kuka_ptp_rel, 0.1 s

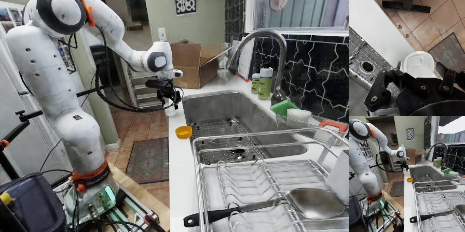R joints -2 -4 6 -135 1 132 0, 487 39 288, 0 0 -100, -6 100 0, 88. Camera -129 -634 676, 62 65 -44, 67 -73 -13

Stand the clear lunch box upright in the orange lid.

GRIP(83.9)
